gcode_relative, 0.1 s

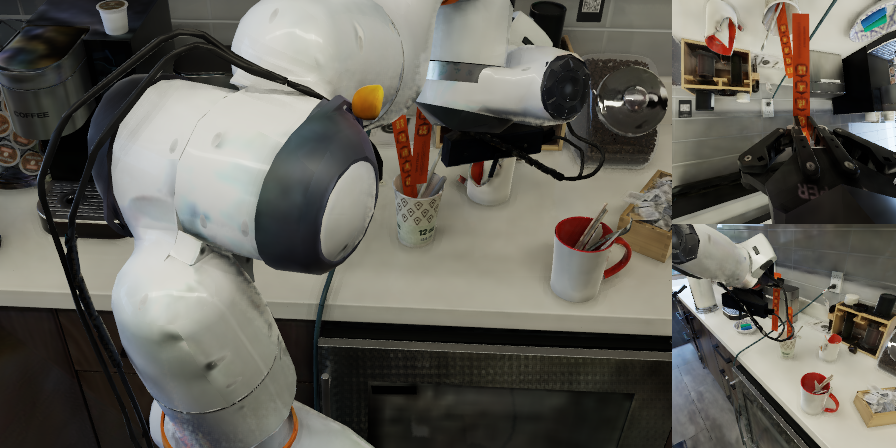R 587 -140 349, 82 40 -41, -41 91 6, 17. Camera -465 -130 901, 78 10 -62, 11 -99 -2

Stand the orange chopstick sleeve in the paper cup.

G91 G1 X0.0 Y-1.9 Z-14.8 A0.4 B-0.8 C-0.3 S0.0
